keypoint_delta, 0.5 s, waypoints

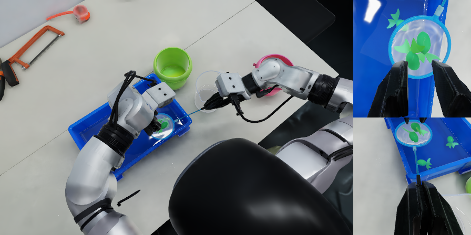R 82 573 221, -78 57 -25, -31 -1 95, 4. L -58 593 179, 27 96 1, 61 -16 -77, 27. Camera 726, 0 95 31, 100 0 0

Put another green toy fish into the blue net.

R501494514493500519499500512 L449471467504503524487499521
